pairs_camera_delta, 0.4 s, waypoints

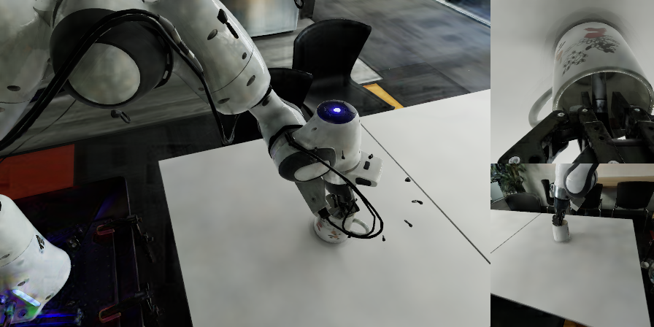R 249 117 839, 24 62 74, -30 -68 67, 28. Camera 766, 1 -70 -72

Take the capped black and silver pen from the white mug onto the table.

position x=-1 y=-6 z=-7 rotation rx=+0.0 ry=-0.3 rz=+0.4 grip=-28
